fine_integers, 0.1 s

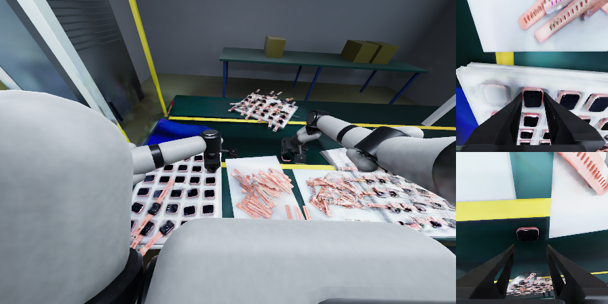R 594 -272 45, 21 6 -98, 2 100 6, 56. L 477 112 48, 0 0 -100, -99 -15 0, 38. Base. Camera 60 56 577, 70 -2 -71, 1 -100 4
59438,-27150,4545,404,29319,905,5611,47712,11230,4848,23732,-20506,-17,3799,0,0,0

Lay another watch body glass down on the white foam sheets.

59169,-26802,5682,602,29221,2302,5698,47709,11231,4668,23732,-20506,-17,3878,-4,3,4
